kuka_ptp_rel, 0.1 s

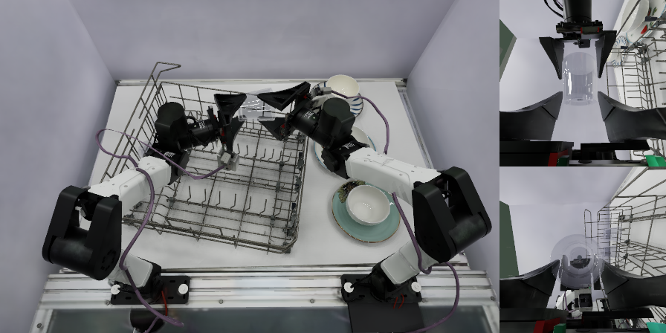R joints 28 94 57 36 -19 90, 397 4 278, 69 72 -3, -3 -1 -100, 81. L joints -19 87 50 36 52 90, 387 59 278, 33 -94 -2, -3 1 -100, 70. Camera -111 44 856, 50 0 -87, -1 -100 0

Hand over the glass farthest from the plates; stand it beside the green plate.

R: PTP_REL {A1 -0.03, A2 -0.03, A3 0.07, A4 0.01, A5 -0.18, A6 0.06}
R: GRIP(54.9)
L: PTP_REL {A1 -0.01, A2 -0.04, A3 0.06, A4 -0.23, A5 -0.21, A6 0.08}
L: GRIP(88.4)
